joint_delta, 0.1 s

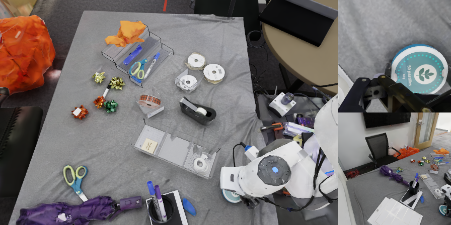R joints 21 19 -1 -160 -12 180 -7, 325 144 13, 0 0 -100, -62 78 0, 77. Camera 555 261 852, 3 -45 -89, -100 -6 0

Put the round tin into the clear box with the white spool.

R425412579479527427473461
